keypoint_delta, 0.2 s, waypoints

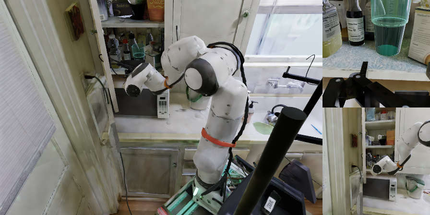R -147 542 1079, -4 16 99, 100 0 4, 87. Camera 940, 0 62 78, 100 0 0

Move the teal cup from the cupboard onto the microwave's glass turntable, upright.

R498500512495499500504498501
